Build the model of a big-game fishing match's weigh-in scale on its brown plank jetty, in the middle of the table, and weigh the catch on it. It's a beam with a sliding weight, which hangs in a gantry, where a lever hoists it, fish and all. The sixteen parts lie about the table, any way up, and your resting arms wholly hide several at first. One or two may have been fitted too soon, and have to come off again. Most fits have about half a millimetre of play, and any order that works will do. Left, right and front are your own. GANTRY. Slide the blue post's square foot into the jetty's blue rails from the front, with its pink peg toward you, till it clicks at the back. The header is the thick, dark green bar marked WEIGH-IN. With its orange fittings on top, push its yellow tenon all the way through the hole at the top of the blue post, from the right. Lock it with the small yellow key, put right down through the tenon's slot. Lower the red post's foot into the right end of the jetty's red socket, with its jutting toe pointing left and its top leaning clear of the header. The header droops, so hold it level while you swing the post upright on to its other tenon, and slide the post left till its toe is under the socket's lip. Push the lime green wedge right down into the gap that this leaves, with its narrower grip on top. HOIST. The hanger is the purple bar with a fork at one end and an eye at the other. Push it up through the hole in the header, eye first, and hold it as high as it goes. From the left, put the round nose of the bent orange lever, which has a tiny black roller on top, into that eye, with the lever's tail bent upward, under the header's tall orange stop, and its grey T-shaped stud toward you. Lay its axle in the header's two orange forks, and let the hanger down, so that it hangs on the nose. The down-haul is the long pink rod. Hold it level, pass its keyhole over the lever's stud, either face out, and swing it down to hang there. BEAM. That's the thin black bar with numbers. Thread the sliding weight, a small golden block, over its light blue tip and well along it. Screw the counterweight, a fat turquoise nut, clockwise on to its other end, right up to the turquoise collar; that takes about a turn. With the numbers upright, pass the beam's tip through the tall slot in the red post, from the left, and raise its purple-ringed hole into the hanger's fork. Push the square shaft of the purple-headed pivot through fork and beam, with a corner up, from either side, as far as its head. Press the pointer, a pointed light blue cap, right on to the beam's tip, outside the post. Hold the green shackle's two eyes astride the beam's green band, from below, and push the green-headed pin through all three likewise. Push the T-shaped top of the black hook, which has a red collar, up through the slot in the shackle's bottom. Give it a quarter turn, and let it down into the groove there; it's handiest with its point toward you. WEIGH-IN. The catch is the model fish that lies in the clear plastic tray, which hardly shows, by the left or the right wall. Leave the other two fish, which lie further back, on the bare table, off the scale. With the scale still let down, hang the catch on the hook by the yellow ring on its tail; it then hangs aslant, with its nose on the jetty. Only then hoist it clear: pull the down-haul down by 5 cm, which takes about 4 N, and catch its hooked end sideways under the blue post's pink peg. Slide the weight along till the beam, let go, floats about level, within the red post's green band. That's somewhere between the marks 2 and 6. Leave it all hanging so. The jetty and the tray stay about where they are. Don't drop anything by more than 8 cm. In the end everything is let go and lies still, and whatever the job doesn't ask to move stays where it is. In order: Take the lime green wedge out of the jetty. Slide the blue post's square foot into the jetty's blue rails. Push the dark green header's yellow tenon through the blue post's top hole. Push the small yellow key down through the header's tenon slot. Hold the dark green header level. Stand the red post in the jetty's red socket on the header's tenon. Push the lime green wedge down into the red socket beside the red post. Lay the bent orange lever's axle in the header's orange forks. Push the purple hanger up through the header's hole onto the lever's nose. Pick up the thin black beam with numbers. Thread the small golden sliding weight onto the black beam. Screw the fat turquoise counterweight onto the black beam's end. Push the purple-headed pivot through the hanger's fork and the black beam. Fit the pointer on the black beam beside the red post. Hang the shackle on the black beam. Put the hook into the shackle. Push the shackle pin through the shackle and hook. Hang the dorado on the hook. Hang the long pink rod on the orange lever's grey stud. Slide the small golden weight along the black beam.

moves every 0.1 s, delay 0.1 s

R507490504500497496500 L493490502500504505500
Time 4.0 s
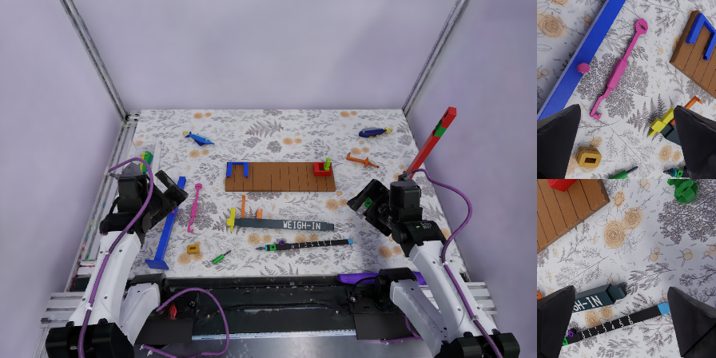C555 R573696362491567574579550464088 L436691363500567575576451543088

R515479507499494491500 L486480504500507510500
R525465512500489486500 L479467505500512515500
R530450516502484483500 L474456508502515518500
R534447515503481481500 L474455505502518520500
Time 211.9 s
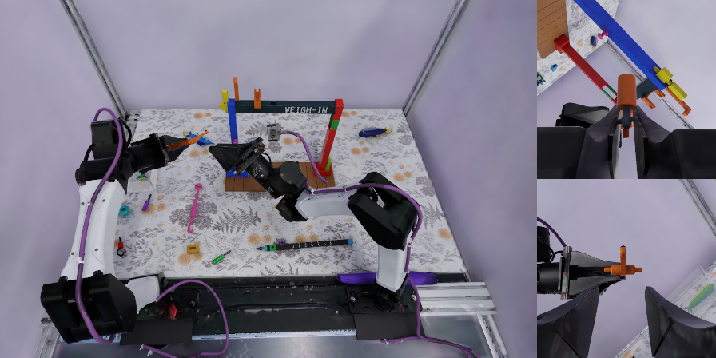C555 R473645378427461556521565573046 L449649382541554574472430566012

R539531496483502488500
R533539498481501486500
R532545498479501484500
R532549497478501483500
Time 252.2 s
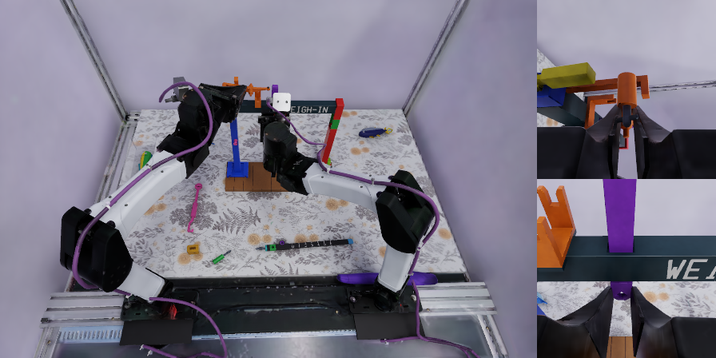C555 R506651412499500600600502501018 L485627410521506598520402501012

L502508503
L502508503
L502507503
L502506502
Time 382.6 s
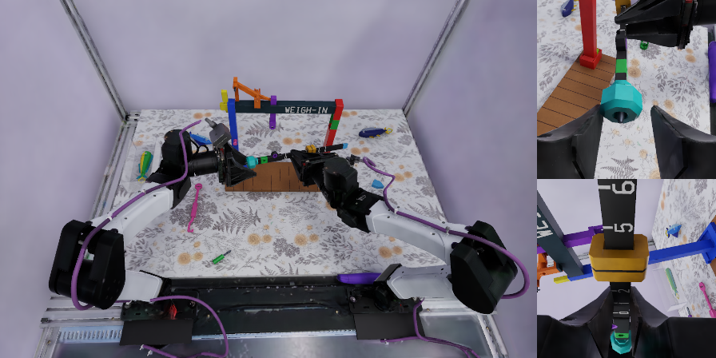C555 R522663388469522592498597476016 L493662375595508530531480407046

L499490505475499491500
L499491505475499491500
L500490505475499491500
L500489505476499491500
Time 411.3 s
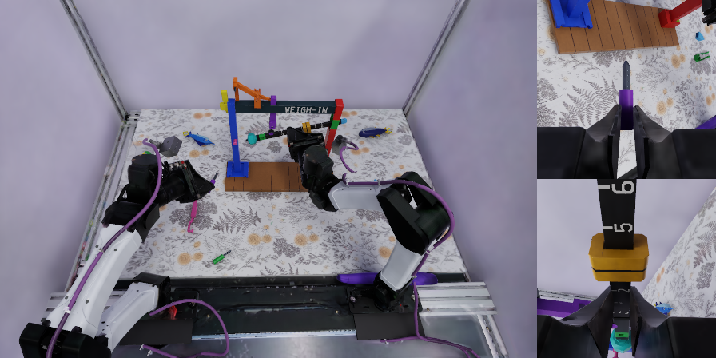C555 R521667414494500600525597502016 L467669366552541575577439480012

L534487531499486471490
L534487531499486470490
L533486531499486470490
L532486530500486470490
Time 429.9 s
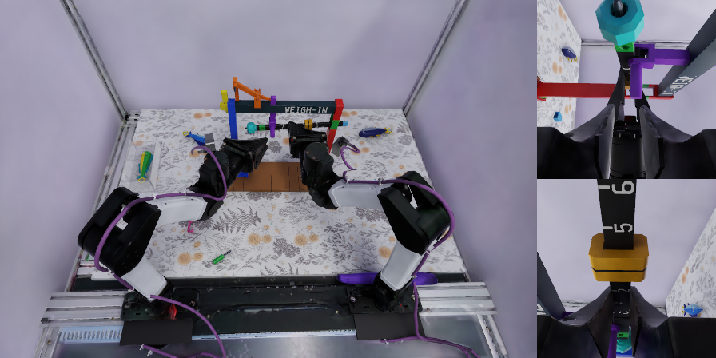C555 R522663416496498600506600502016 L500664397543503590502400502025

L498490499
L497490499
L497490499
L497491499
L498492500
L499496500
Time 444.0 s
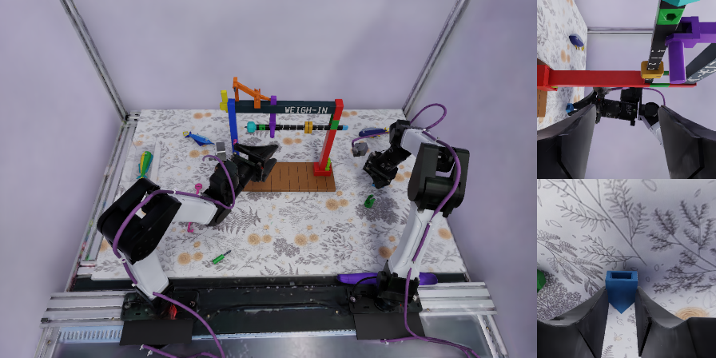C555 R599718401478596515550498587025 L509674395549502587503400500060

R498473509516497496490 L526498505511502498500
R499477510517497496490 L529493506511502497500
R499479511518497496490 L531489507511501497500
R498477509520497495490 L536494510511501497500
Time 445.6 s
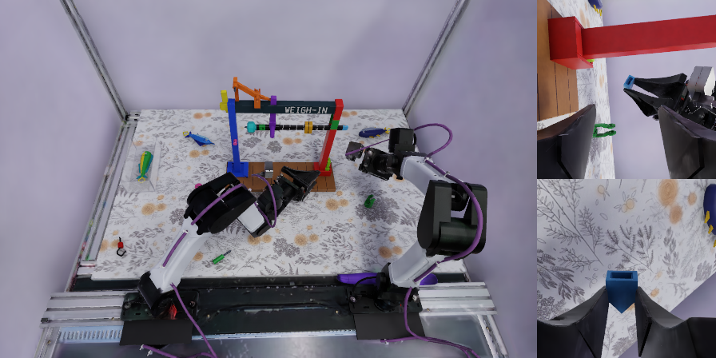C555 R591702406484577562531444577025 L542701394559497580506401491060

R485451533534491488490 L501484506506498497500
R485447531535492488490 L501485505505499498500
R484442527536492488490 L502485505505499498500
R484439524537493489490 L502487505505499498500
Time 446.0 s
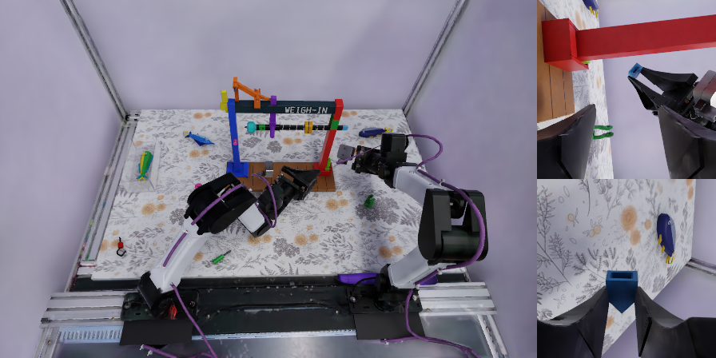C555 R585695412482562577517425564025 L542700395559496581506401490060

R483435518537493489490 L501487505504499498500
R483433514538494490490 L500491503503499498500
R482429508538495491490 L499497502
R482428504538496492490 L499499502
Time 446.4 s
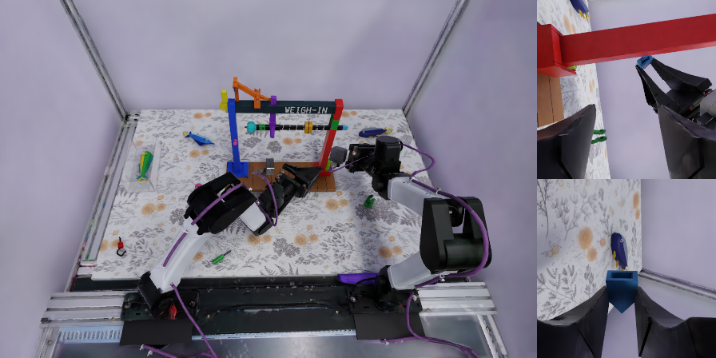C555 R578685415479542588505410543025 L543697396558491581504401486060

R489438503531498494490
R491441499529499495490
R494446496527500496490 L499502501
R493450493525500497490 L499502501
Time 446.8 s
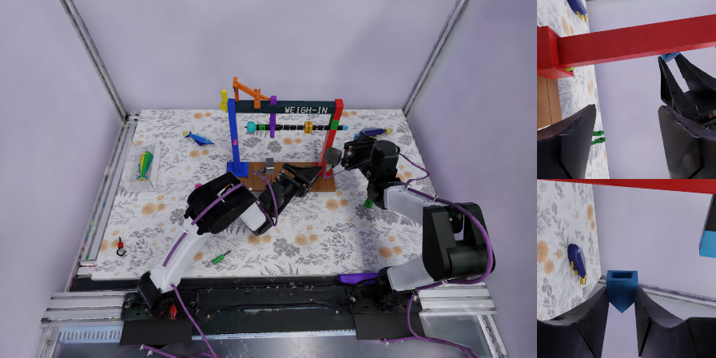C555 R573675414476524594498403524025 L543696396558491581504401486060

R494452493523500498490 L499502501
R494457496520501499490 L499502500
R494464497516502500490 L499502501
R493470497513502501490
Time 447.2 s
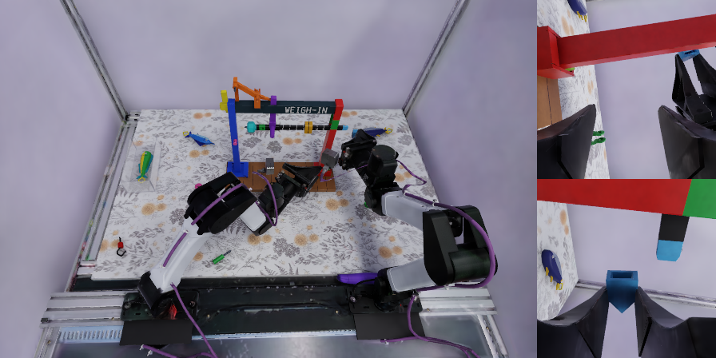C555 R569669413474513596496401512025 L543696396558491581504401486060

R494475497511502501490
R496477497510502501490
R496479497509502501490
R497480498509503501490
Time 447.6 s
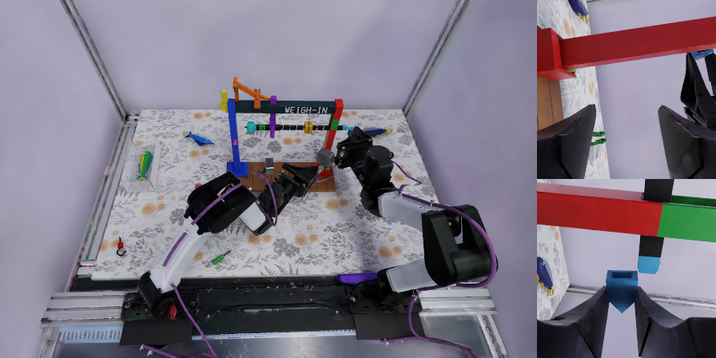C555 R566667413474510596495401509025 L542697396558491581504401486060

R499482498508503501490
R502482499508503502490
R504483499507502502490
R504484499507502502490
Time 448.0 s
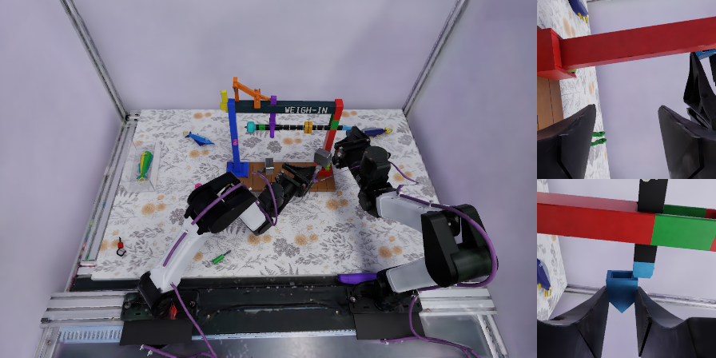C555 R565666413474509596495400508025 L542697396558491581504401486060

R503485499507502502490
R503484499507502502490
R503486499506501502490
R502490499504501501490
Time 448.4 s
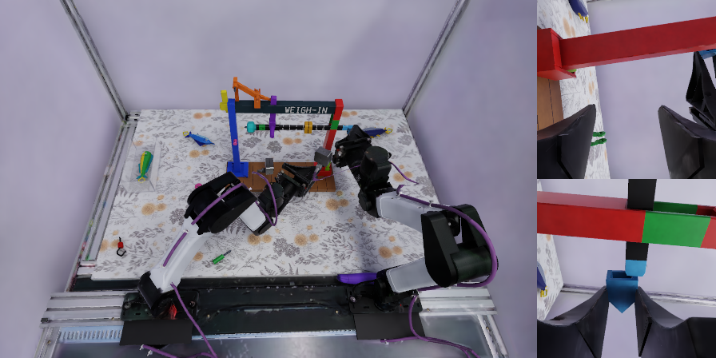C555 R565664413475505597496400504025 L542697396558491581504401486060

R501494499
R501496499
R501498499
hold
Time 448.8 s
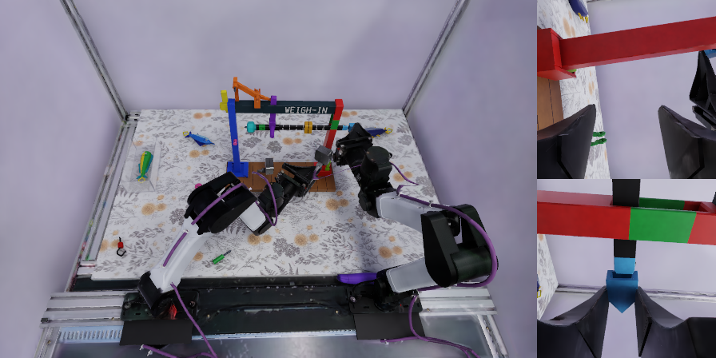C555 R566663413476503597496400502025 L542697396558491581504401486060

hold
R498499499500499501490
R497499498500498501490
R497500498
R497501499
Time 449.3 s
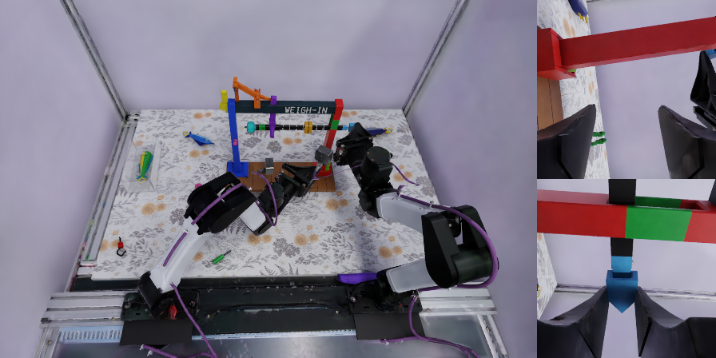C555 R566662412476502597496400502025 L542697396558491581504401486060

R497501500
R496502500
R496502500
R497502500
R497501500
R498501500
R498501500
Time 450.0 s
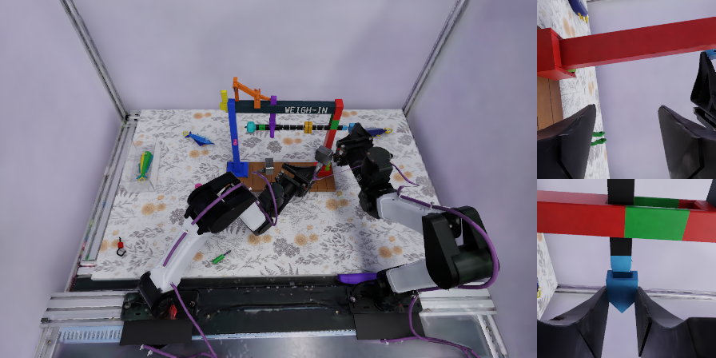C555 R565662412475502597497400502025 L542697396558491581504401486060

hold
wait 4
R499501501
hold
R498501501
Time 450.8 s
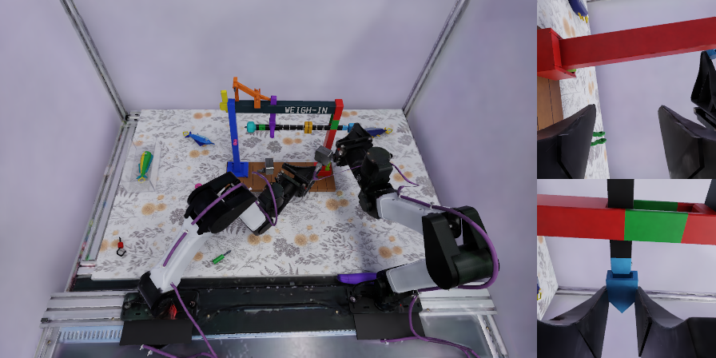C555 R565662412474502597497400502025 L542697396558491581504401486060

R498501501
R497501501
R497501501
R496501502
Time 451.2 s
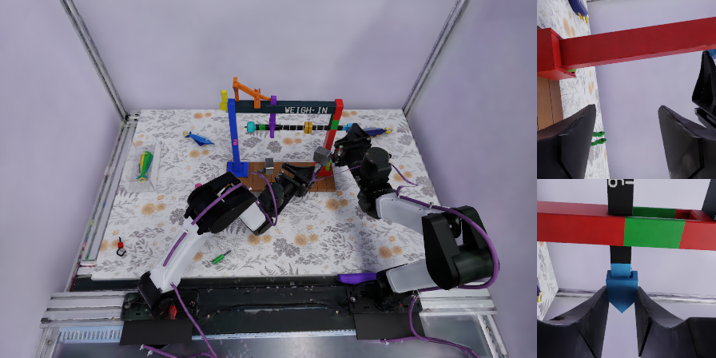C555 R563662412473502596497400502025 L542697396558491581504401486060

R495501502
R497501502
R496501503
R496501503
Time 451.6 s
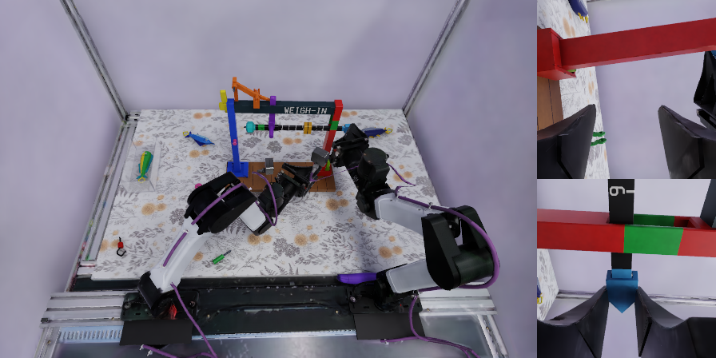C555 R562662411474502596497400502025 L542697396558491581504401486060

R496501504
R496500504
R495500504
R494500504
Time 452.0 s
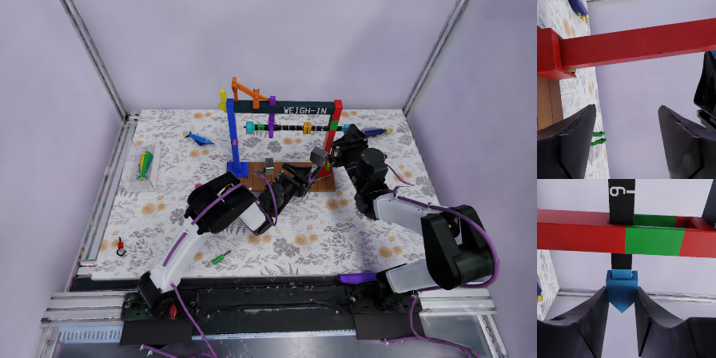C555 R562662411475502597497400502025 L542697396558491581504401486060

R494500504
R494500504
R494500504
R494500504
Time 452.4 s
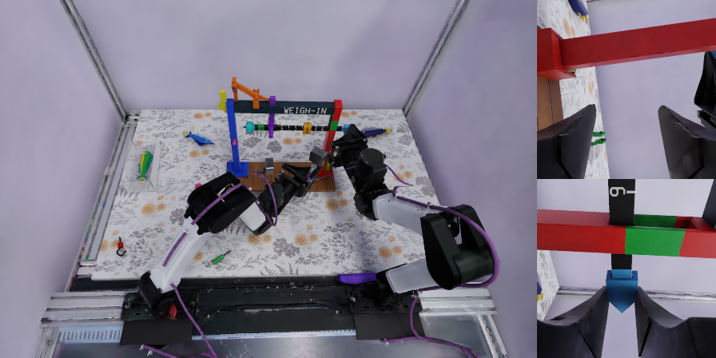C555 R562662411476502597497400501025 L542697396558491581504401486060

R495500504
R498500504
R501499502
R502499501
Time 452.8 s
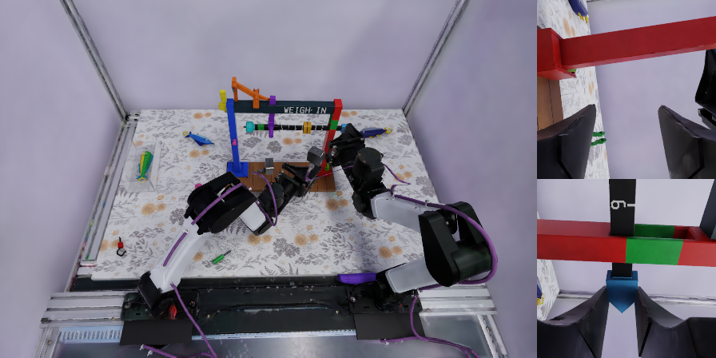C555 R560662412475502597497400502025 L542697396558491581504401486060

R502499501
hold
R502499501501500500514
R501499500501500500514
R501500500501500500513
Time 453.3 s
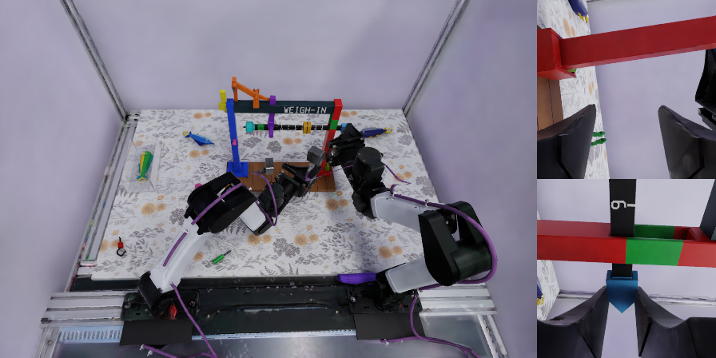C555 R559663412474503597497400502037 L542697396558491581504401486060

hold
R502499500
R502498500
R502498499
R502497499
R502498499
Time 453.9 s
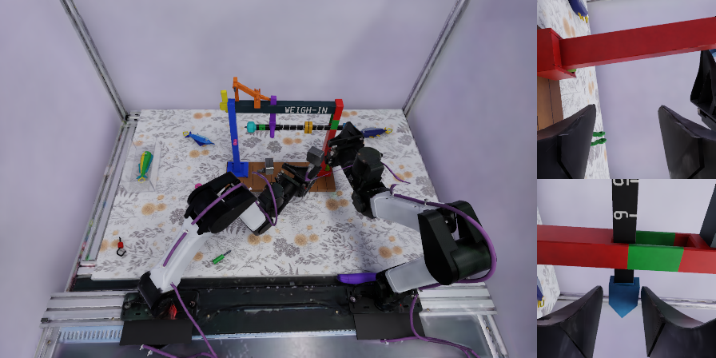C555 R559663412473502596497400502038 L542697396558491581504401486060

hold
hold
hold
R501502499
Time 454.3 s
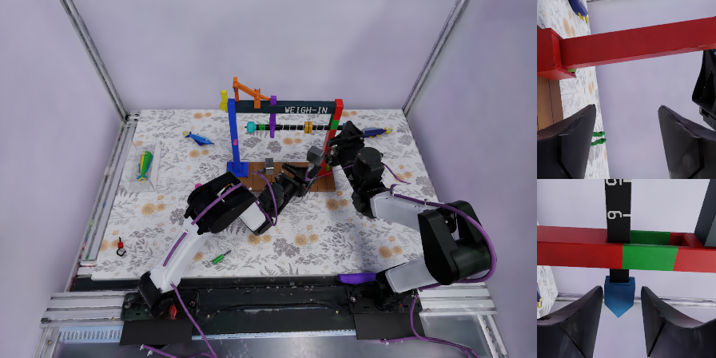C555 R559662412473501596498400501038 L542697396558491581504401486060

R501502499
R501502499
R501502499
R501502499
R501502499
R501502499
R500502499
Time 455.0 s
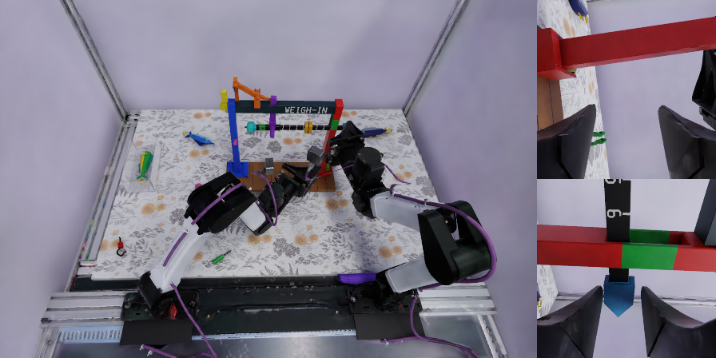C555 R559662412474501597497400501038 L542697396558491581504401486060

hold
hold
hold
hold
R504500486 L506502496505503505488
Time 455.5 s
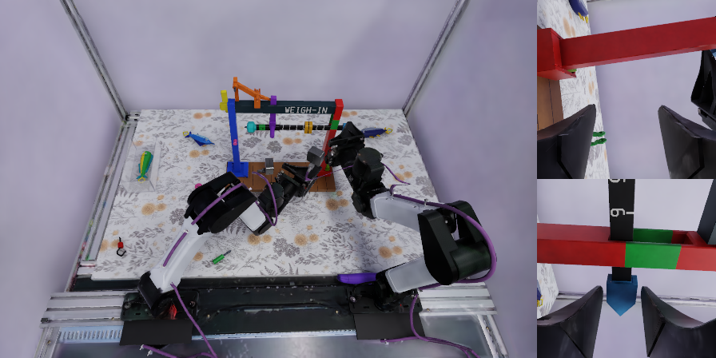C555 R559662412474502597497400501038 L542697396558491581504401486060

R508500471 L511503493510506510488
R507498472 L511503493510505510491
R508496471496501506500 L516503490514508512500
R508501472491503512500 L519503489516510514500
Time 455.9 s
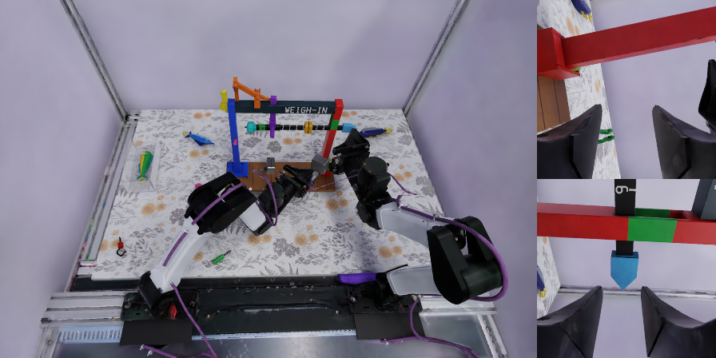C555 R562660404475499597498400499038 L543698395560492579511403481049

R508513471484504517500 L524502486520513516500
R507518472481505521500 L525502485521514518500
R506524476478505522500 L526502484522515518500
R507528478476506523500 L526504483522515519500
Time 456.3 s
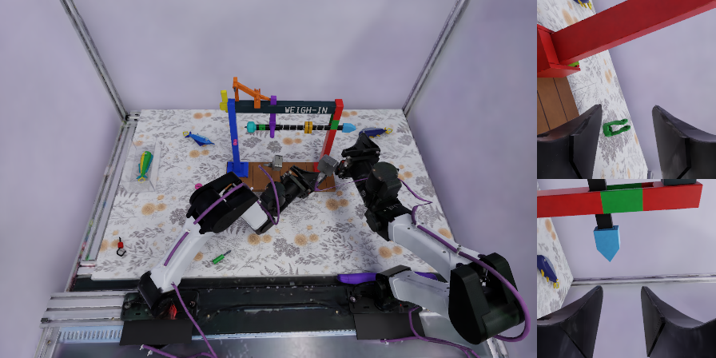C555 R566659395478505597514401508038 L548699393569490572523409465049

R507524478477506523500 L526505482522515519500
R506516478478506524500 L526507482522515520500
R505511477480506525500 L526507482522514520500
R505509477480506525500 L526507482522515520500
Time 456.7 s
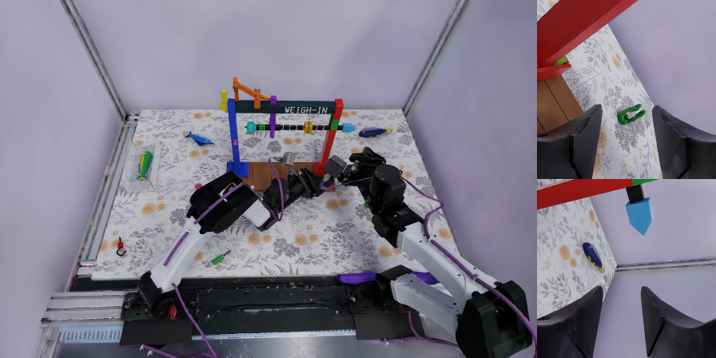C555 R568664388481519596534409525038 L553701391578492562534422447049

R506511475480507525500 L526507481522515519500
R505512475479506525500 L525506482522515519500
R505511474480506526500 L524505482523515519500
R503510474480505526500 L523505483523514519500
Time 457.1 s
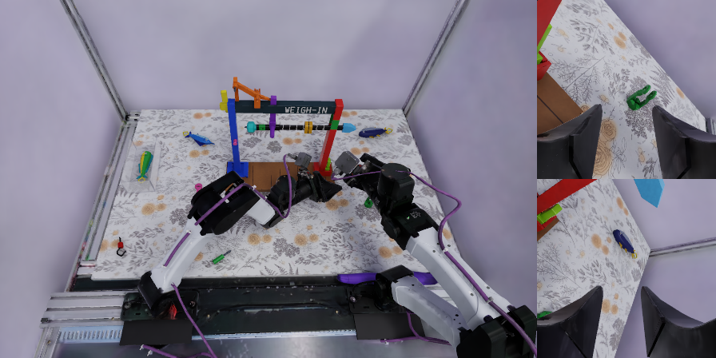C555 R572667382484531594554423535038 L559704387586498551539440431049

R502510473480504526500 L523504482523515519500
R500509472480504526500 L523502483522515518500
R499509471480503526500 L523500484522515518500
R497508471481503527500 L523498484522515517500
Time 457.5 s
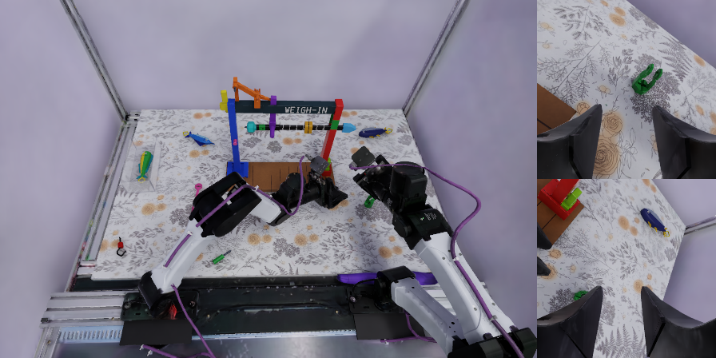C555 R576669375483542589572443540038 L565707384591507541540460417049

R496507470481503527500 L523498484523515517500
R495506470481502527500 L522498483523515517500
R494505471482501527500 L522498485522514517500
R492504473484500525500 L521499486519513515500
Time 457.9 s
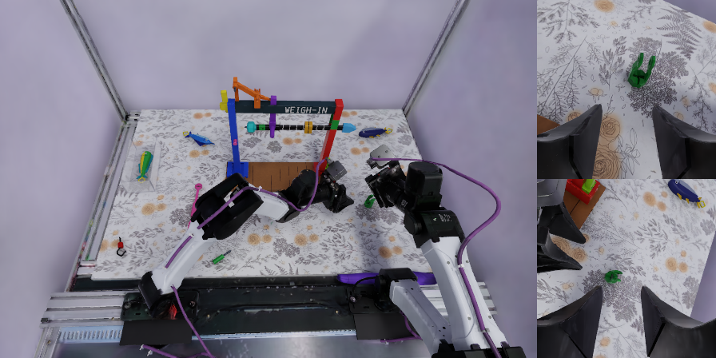C555 R580671368480552583585466541038 L571708381593517532534483408049

R489502476486499522500 L518499489516511513500
R486500479489497518500 L516501492511509509500
R487497483491497516500 L513505494507507506500
R488496485493497514500 L513507496504505504500
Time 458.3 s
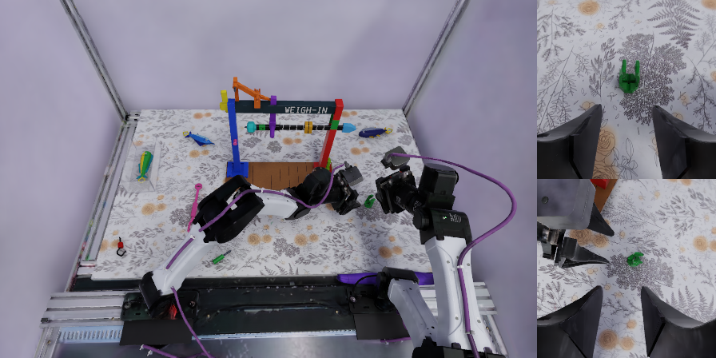C555 R580673363475557578590484541038 L576707379594523527528498404049

R490495487494498513500 L512507497502504502500
R490495488494498512500 L513503497502504501500
R490494489494498512500 L514499498502503500500
R490494491495498510500 L512496497502503499500
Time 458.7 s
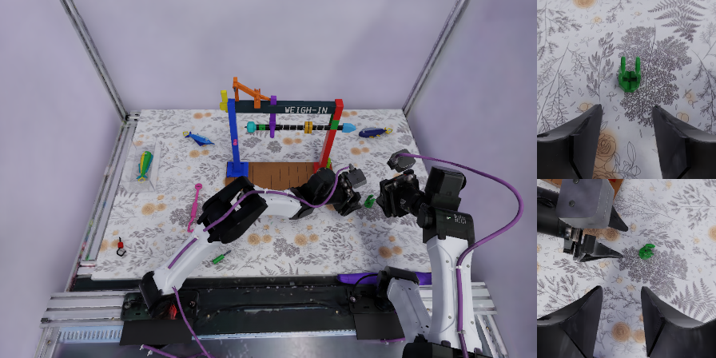C555 R581674360472559576592492540038 L577711380593526526527499404049

R490494494496497508500 L510495497502503499500
R490494496497497507500 L507495496502503499500
R491493497498497506500 L507495496502503499500
R492492498499497505500 L507495496502503498500
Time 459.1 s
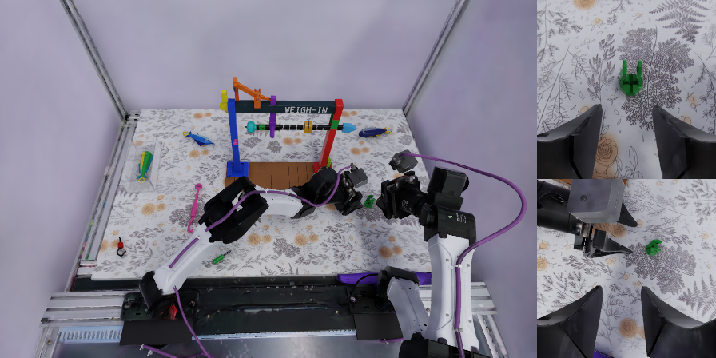C555 R580674359470560574592496540038 L578711380593526526527499404049

R492492498499497505500 L507494496502503498500
R493493498500498504500 L506495496502502498500
R495497498499499503500 L504495496
R497500498 L503496498
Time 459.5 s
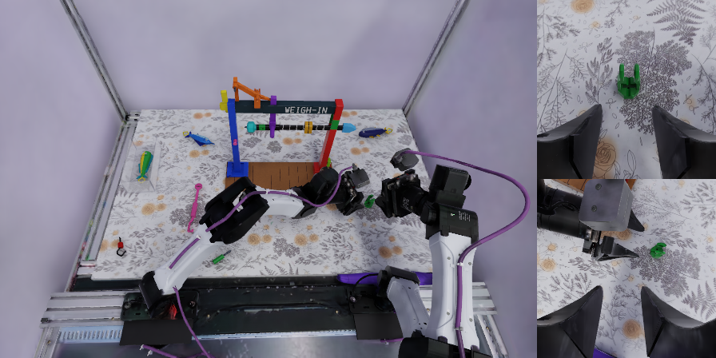C555 R579672359467559573591499542038 L579710379593525525526500403049

L501497500
L501497501
L501497501
L501498501
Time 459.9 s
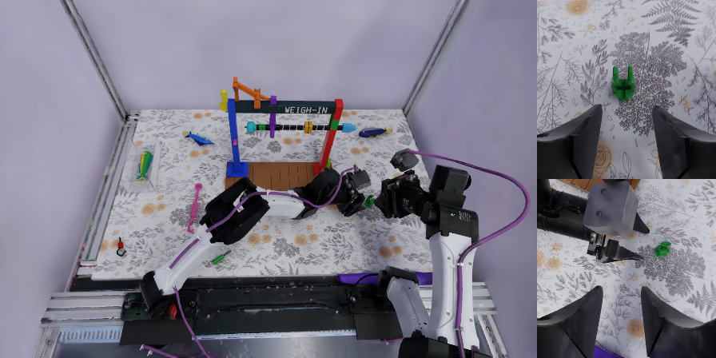C555 R578672358466559573591501542038 L580710378594525524525500403049

L500498501
hold
hold
hold
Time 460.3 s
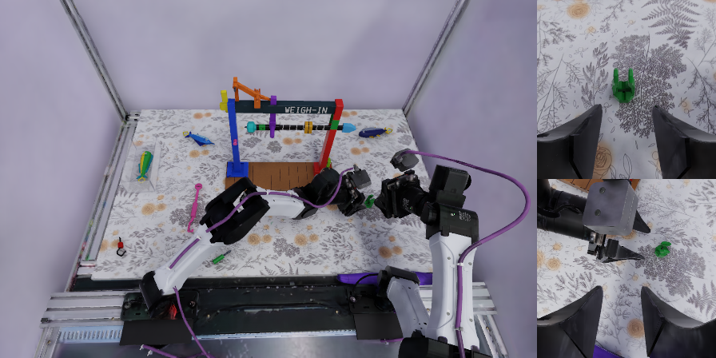C555 R578672358466559573591501542038 L580709378594524524525501403049

hold
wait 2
L506503502
L513506503
L512505503
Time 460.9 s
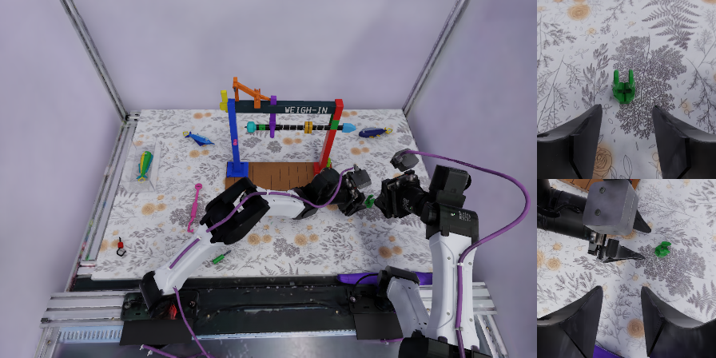C555 R578672358466559573591501542038 L582709379594522525525501403049

L511509503499499503500
L509511502498499504500
L511509503498499504500
L506510503498498504500
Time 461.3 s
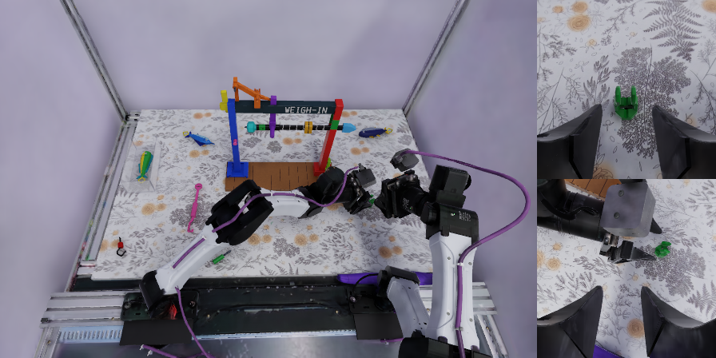C555 R578672358466559573591501542038 L586709381595521524524502403049

L503512503498498505500
L503512503498497505500
L505511504498497504500
L505511504498497504500
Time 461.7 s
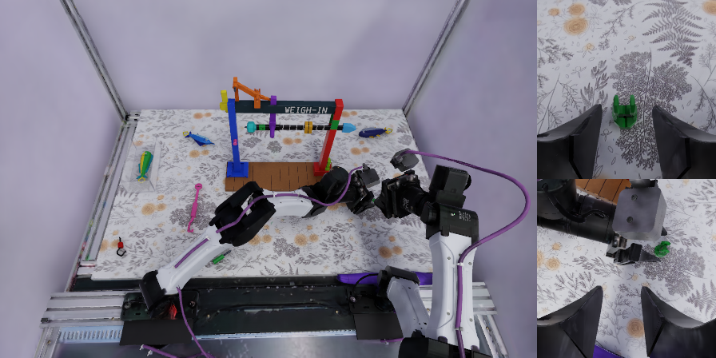C555 R579673358466559573591501541038 L589710381595522523524501403048

L505512504498497504500
L502511504498497504500
L499509504498497504500
L497508503498497504500
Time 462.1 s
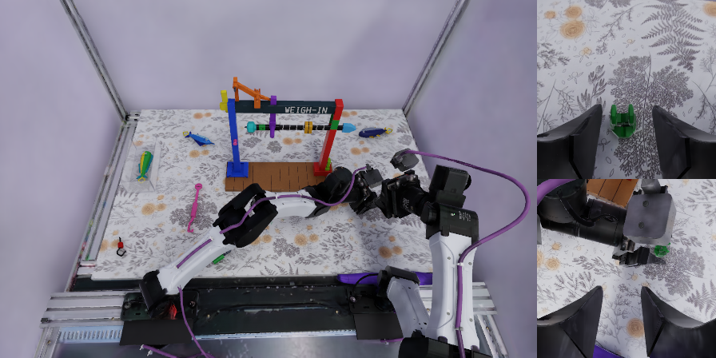C555 R579673358466559573591501541038 L590711381595522523523501403048

L497506504498497503500
L497505504499497503500
L497505504499497503500
L498505503499497503500
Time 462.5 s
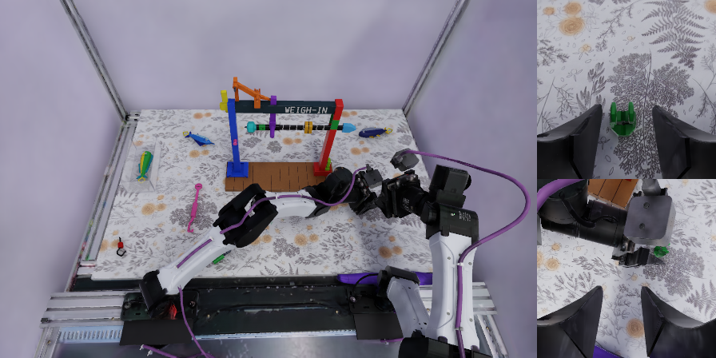C555 R579672359466559573591500541038 L590712381594524524524501403048

L498504502499498502500
L499502501
hold
hold
